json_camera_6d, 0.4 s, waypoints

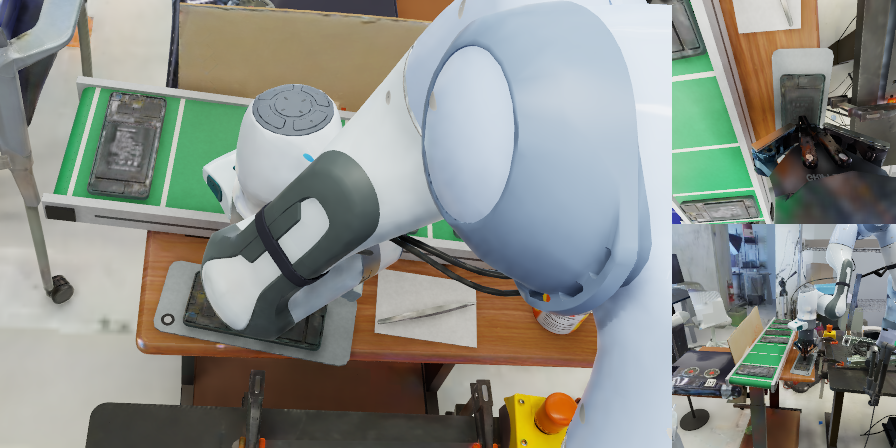R -89 94 976, -15 56 82, -13 81 -58, 0. Camera 893, 15 -55 -82
{"arm": {"position": [-0.089, 0.094, 0.976], "rotation": [0.980, 0.195, 0.047, -0.133, 0.807, -0.575], "gripper": 0.000}}

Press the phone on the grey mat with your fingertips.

{"arm": {"position": [-0.089, 0.102, 0.980], "rotation": [0.979, 0.198, 0.048, -0.136, 0.809, -0.572], "gripper": 0.000}}
